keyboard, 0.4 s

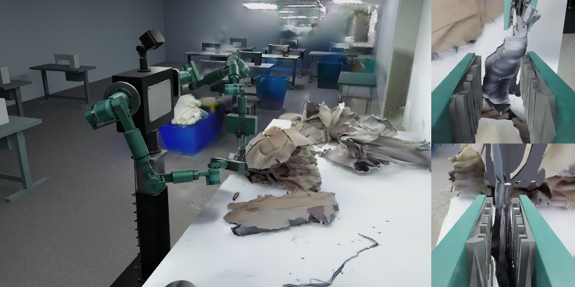R 107 774 1814, 40 34 85, 91 1 -42, 11. L 133 685 1835, 1 100 1, -94 0 35, 22. Camera 1015, 0 34 94, 100 0 0

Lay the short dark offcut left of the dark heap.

R> x11 L> d1 r1 z34
